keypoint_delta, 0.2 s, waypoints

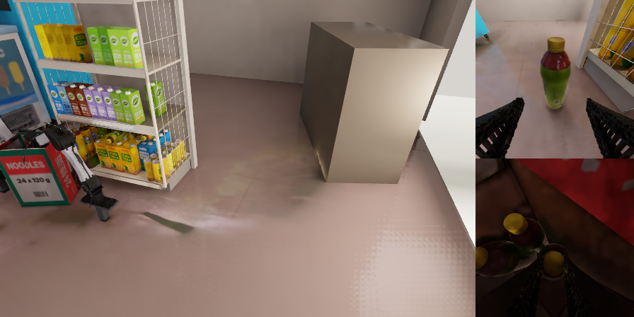R -1254 950 1515, -47 75 46, 70 0 71, 30. L -1378 1005 1827, 51 38 77, 83 0 -55, 93. Camera 1074, 0 53 85, 100 0 0

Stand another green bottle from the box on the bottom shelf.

R502479494508503503500503494 L499500501505501496498501502
